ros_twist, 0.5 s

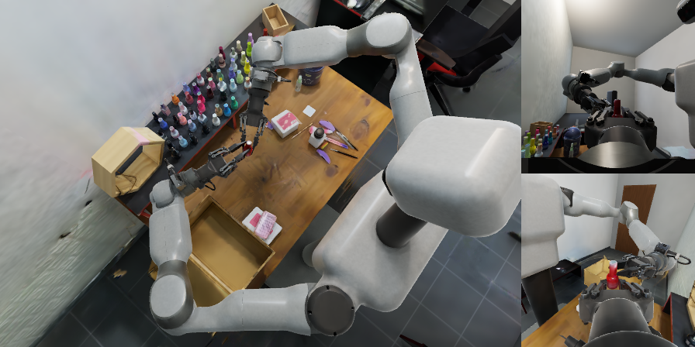R 431 -10 382, -44 82 -37, 85 51 12, 28. L 434 -8 414, -32 -93 19, -94 33 5, 27. Camera 172 245 1330, 18 -22 -96, -77 -63 0

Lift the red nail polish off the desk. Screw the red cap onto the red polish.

right_twist: {linear: {x: -0.002, y: 0.001, z: 0.000}, angular: {x: 0.03, y: 0.11, z: -0.58}}
right_gripper: {position: 0.014}
left_twist: {linear: {x: -0.006, y: 0.003, z: -0.001}, angular: {x: -0.02, y: -0.10, z: 0.58}}
left_gripper: {position: 0.027}
